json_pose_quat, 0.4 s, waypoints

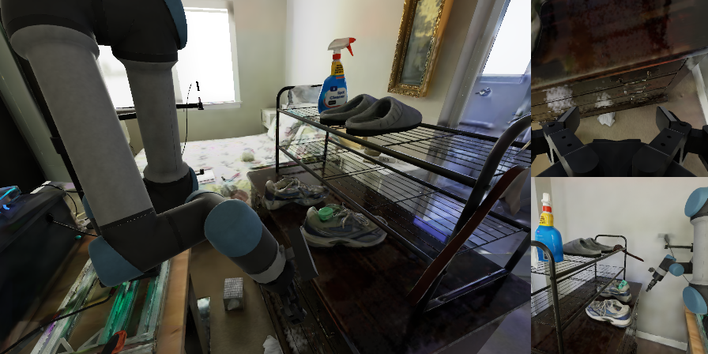R 400 -248 25, 45 14 -88, -10 -97 -21, 85. Camera 265 -545 474, 22 87 -44, 97 -25 -3
{"arm": {"position": [0.400, -0.248, 0.025], "rotation": [0.089, -0.968, 0.072, -0.223], "gripper": 0.085}}

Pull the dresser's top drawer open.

{"arm": {"position": [0.350, -0.284, -0.035], "rotation": [0.010, -0.945, -0.033, -0.324]}}
